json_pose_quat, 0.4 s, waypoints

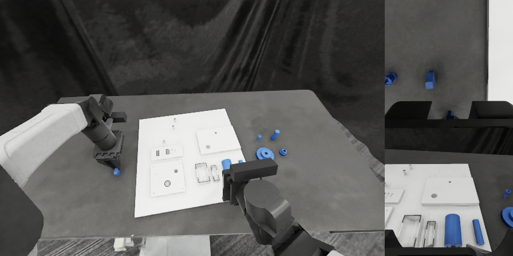R 326 -133 59, 89 9 -44, 10 -99 0, 50. L 403 243 30, 4 -1 -100, -2 -100 1, 11. Camera 157 -11 544, 61 -2 -79, -6 -100 -2
{"right": {"position": [0.326, -0.133, 0.059], "rotation": [0.028, -0.847, -0.043, -0.529], "gripper": 0.050}, "left": {"position": [0.403, 0.243, 0.030], "rotation": [0.005, 1.000, -0.009, 0.019], "gripper": 0.011}}

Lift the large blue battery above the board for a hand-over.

{"right": {"position": [0.344, -0.136, 0.050], "rotation": [0.027, -0.847, -0.042, -0.529]}, "left": {"position": [0.404, 0.243, 0.067], "rotation": [0.001, 1.000, -0.010, 0.019], "gripper": 0.036}}
